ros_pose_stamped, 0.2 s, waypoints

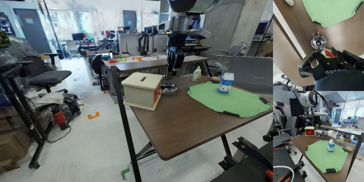R 682 119 125, 3 1 -100, -95 31 -3, 54. Camera 260 448 288, 84 -29 -46, -34 -94 -3
pose: {position: {x: 0.6823, y: 0.1195, z: 0.1249}, orientation: {x: -0.585, y: 0.811, z: -0.007, w: 0.016}}
gripper: {position: 0.0539}

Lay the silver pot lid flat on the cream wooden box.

pose: {position: {x: 0.6997, y: 0.1177, z: 0.1236}, orientation: {x: -0.617, y: 0.787, z: 0.002, w: 0.010}}
gripper: {position: 0.0540}
